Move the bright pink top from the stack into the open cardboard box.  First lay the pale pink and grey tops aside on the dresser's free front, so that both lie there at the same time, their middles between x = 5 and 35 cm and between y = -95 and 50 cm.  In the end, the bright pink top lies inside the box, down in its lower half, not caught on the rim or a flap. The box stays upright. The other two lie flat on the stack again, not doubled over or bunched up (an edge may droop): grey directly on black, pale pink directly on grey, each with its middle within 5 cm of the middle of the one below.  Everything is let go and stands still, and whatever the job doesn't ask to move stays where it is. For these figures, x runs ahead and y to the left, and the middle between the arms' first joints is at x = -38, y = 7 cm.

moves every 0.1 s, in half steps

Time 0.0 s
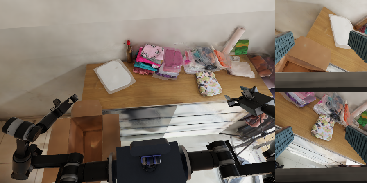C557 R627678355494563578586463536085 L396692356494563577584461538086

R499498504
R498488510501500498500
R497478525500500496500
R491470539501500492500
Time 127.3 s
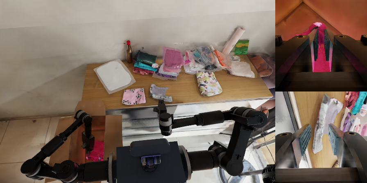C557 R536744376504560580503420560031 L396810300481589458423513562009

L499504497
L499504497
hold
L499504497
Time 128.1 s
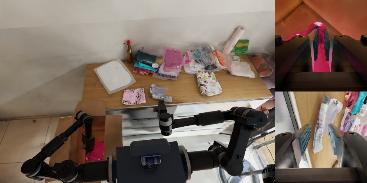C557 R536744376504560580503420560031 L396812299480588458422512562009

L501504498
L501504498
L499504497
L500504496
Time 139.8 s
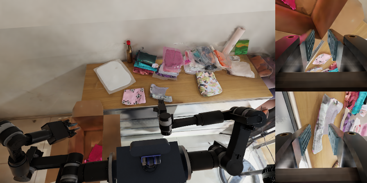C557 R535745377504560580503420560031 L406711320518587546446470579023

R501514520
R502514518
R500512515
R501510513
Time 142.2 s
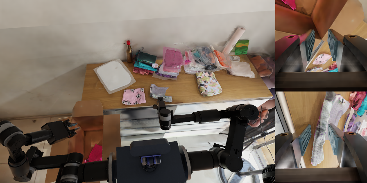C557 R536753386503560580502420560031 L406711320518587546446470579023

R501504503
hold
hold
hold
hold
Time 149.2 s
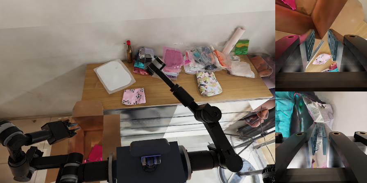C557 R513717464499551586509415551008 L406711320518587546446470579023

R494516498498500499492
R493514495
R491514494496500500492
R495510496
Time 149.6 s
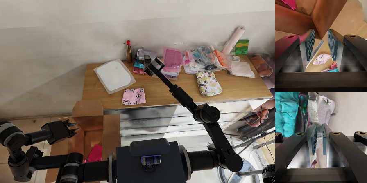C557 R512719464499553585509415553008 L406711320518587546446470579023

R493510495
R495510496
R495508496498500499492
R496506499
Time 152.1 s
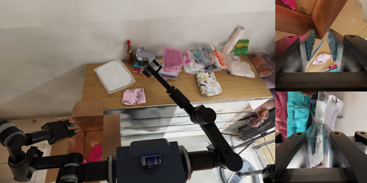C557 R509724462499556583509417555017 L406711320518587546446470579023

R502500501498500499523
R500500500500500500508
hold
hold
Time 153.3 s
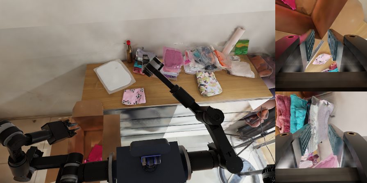C557 R509710452499556583509417556031 L406711320518587546446470579023

R500486494
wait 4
R495502496
R484506485498498499500
R468512468498496499500
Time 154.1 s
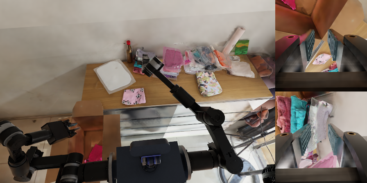C557 R507710450498556583509418556031 L406711320518587546446470579023

R453518449498492499500
R447526434498490499500
R443532422498490499500
R442540408499490497500
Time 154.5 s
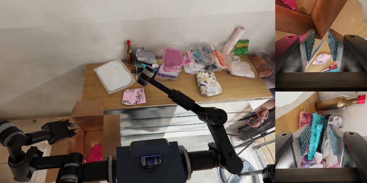C557 R495717434493558581504419558031 L406711320518587546446470579023

R446546397499488497500
R456550388500486496500
R468552384500488496500
R478556382500488496500
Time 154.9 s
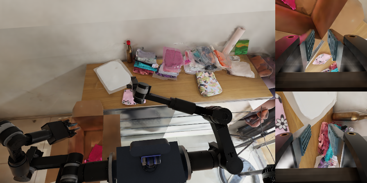C557 R486728410487559580497419559031 L406711320518587546446470579023

R488558383500488496500
R498556390500490494500
R508552398500490494500
R513548406500490496500
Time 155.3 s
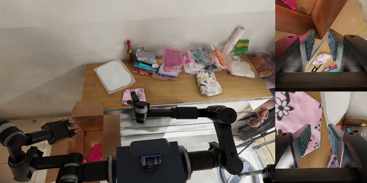C557 R486740387483559579490420559031 L406711320518587546446470579023

R518542421501492496500
R519534436501494496500
R516526455
R510514474
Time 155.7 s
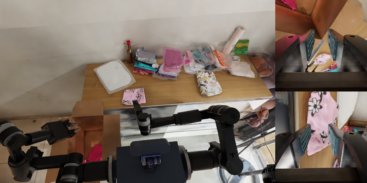C557 R489746375481559578486420558031 L406711320518587546446470579023

R504506491
hold
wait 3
R499506504
R499510508
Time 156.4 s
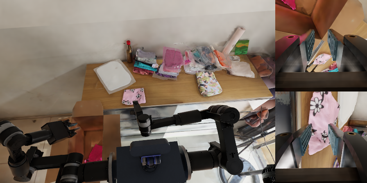C557 R489747375481559578486419558031 L406711320518587546446470579023

R499512508
R499512508
R497512507
R497510507
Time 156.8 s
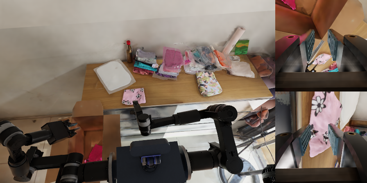C557 R489749377481559578487419558031 L406711320518587546446470579023

R498508506
R499508504
R500508504
R500506504
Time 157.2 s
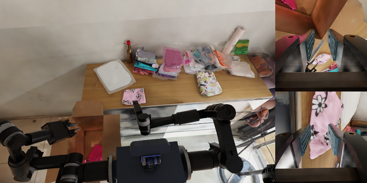C557 R489751378481559578487419558031 L406711320518587546446470579023

R499506504500498500500
R499504504
R499504504
R499504504
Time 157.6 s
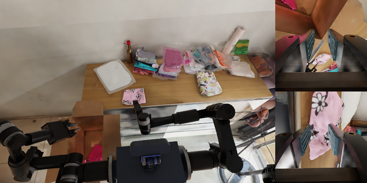C557 R489752379481559578486419558031 L406711320518587546446470579023

R499504502
R499504502
R499504502
R499504504
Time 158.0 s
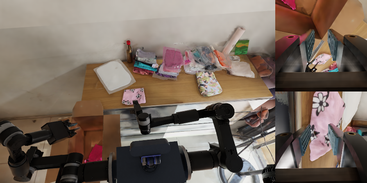C557 R489752379481559578486419558031 L406711320518587546446470579023

R499506502
R499504502
R499504502
R499504504
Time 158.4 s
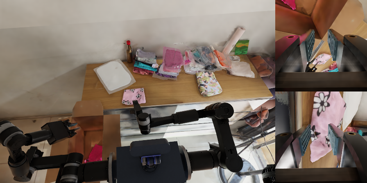C557 R489753380481559578486419558031 L406711320518587546446470579023

R499504502
hold
hold
hold
hold
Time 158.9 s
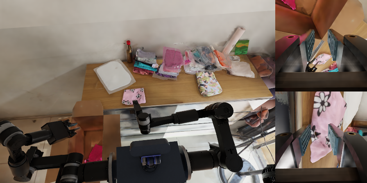C557 R488754380481559578486419558031 L406711320518587546446470579023

R500500500500500500468
R500500500500500500468
R500500500500500500478
R500500500501500498492
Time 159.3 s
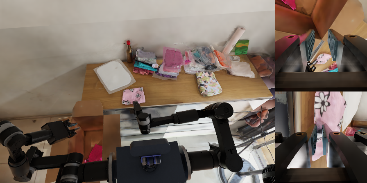C557 R488753380481559579486419557009 L406711320518587546446470579023

R500500500500500500491
R500500500500500500492
hold
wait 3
R502458507
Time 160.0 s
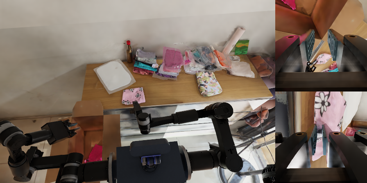C557 R488753380481559578485420558009 L406711320518587546446470579023

R505416515
R508398524
R512400530
R517408545501504503491
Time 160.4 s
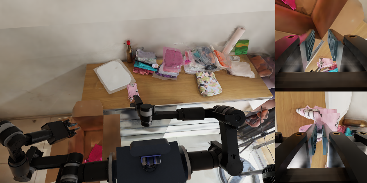C557 R490734385482560578485420558009 L406711320518587546446470579023

R522416558503506503491
R526426566504506501491
R528432571502506501491
R529434574502508501491
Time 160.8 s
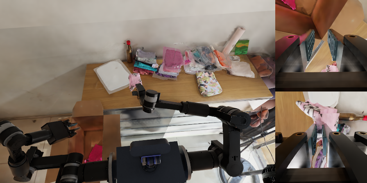C557 R496719399484558580488419557009 L406711320518587546446470579023

R529436574502508501491
R530438572502506501491
R529438574502506501491
R529438574502508501491
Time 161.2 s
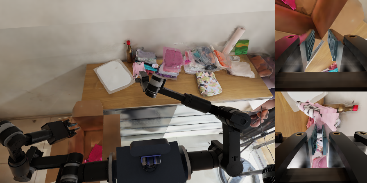C557 R502706415488557581491418556009 L406711320518587546446470579023

R529438574502508501491
R516464541
R503490510
hold
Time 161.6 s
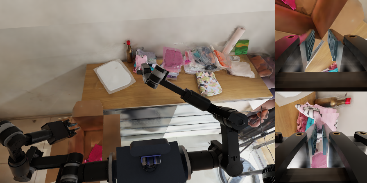C557 R505699423491557582493418556009 L406711320518587546446470579023

hold
hold
hold
hold
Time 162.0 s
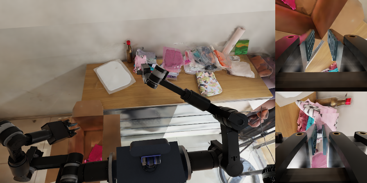C557 R505699423491557582493418556009 L406711320518587546446470579023

hold
hold
R503498514501502503491
R511494549502506507491
R521492590503512510491
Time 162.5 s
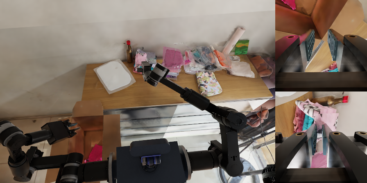C557 R507698430491555583498417555009 L406711320518587546446470579023

R535498613503518510491
R547508611501520509491
R550516593502516507491
R533514558500510504491
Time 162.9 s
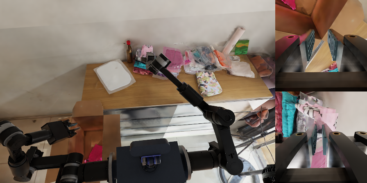C557 R516699450498554584509416554009 L406711320518587546446470579023

R515508523
R501504503
hold
hold
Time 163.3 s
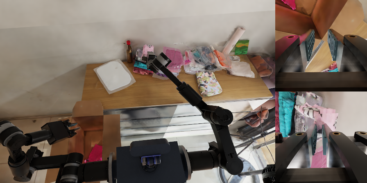C557 R517700452499554584510416554009 L406711320518587546446470579023

hold
hold
R501508509
R502516518
R499520519
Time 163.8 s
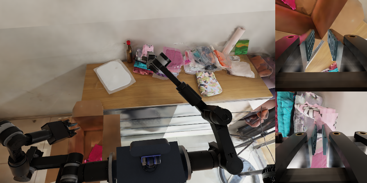C557 R517701454499554584510416554009 L406711320518587546446470579023

R501522520
R501522520
R501520520501500498491
R500520517
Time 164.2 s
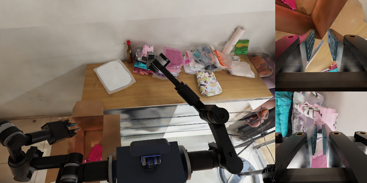C557 R517706458499553585510416553009 L406711320518587546446470579023

R500522515
R500524515
R500522515
R500520515
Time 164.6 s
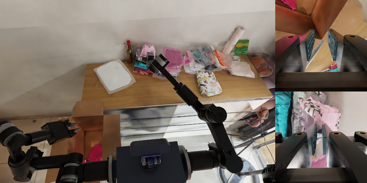C557 R517710461499553585510416553009 L406711320518587546446470579023

R499518513
R500516511
R499516504
R499514497
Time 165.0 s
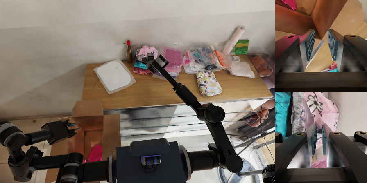C557 R517713463499553585509416553009 L406711320518587546446470579023

R500514496
R501512496
R501512498
R501510498
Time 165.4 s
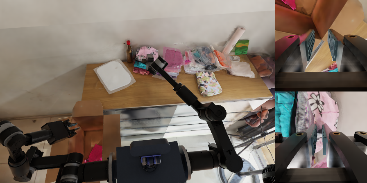C557 R517715462499553585509416553009 L406711320518587546446470579023

R501510498
R501508498
R501508498
R501506498
